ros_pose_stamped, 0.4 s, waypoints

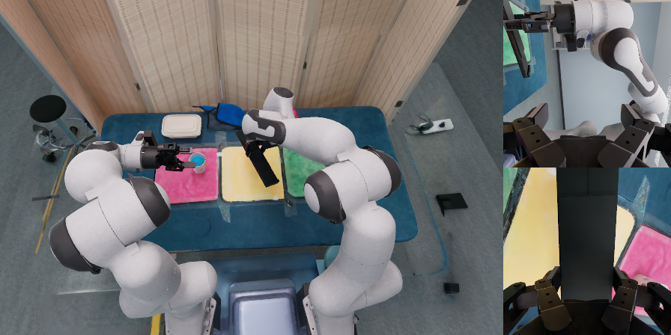R 553 7 172, -9 27 -96, -43 86 28, 59. L 403 222 368, 0 -100 -4, -3 -4 100, 85. Camera -138 36 1228, 50 -1 -86, -1 -100 0
right_pose: {position: {x: 0.5535, y: 0.0067, z: 0.1719}, orientation: {x: 0.226, y: -0.964, z: -0.142, w: 0.012}}
right_gripper: {position: 0.0589}
left_pose: {position: {x: 0.4030, y: 0.2223, z: 0.3675}, orientation: {x: 0.721, y: -0.011, z: 0.010, w: 0.693}}
left_gripper: {position: 0.0846}

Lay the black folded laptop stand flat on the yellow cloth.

right_pose: {position: {x: 0.5704, y: 0.0194, z: 0.1206}, orientation: {x: 0.263, y: -0.963, z: -0.056, w: 0.000}}
right_gripper: {position: 0.0188}
left_pose: {position: {x: 0.3981, y: 0.2251, z: 0.3639}, orientation: {x: 0.736, y: -0.001, z: -0.001, w: 0.677}}
left_gripper: {position: 0.0850}
